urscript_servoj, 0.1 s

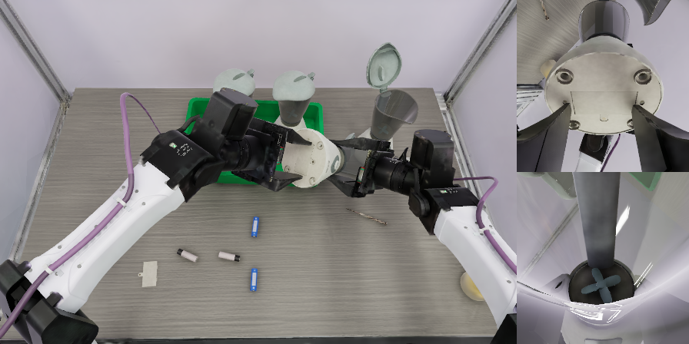R joints 3 84 58 -9 -42 109, 385 -146 233, 57 71 -42, -73 21 -65, 62. L joints -39 104 105 -43 13 -106, 349 -69 295, 42 -64 -64, 70 -21 68, 56. Camera -3 7 850, 50 -1 -86, -1 -100 1
servoj([0.0499, 1.4677, 1.0127, -0.1485, -0.7404, 1.9038]) # right
rq_move(79) # right
servoj([-0.6776, 1.8068, 1.8348, -0.7429, 0.2290, -1.8575]) # left
rq_move(95) # left

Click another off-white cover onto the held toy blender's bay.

servoj([0.0400, 1.4711, 1.0154, -0.1487, -0.7480, 1.8868]) # right
rq_move(193) # right
servoj([-0.6575, 1.7748, 1.8105, -0.7475, 0.2555, -1.8432]) # left
rq_move(176) # left
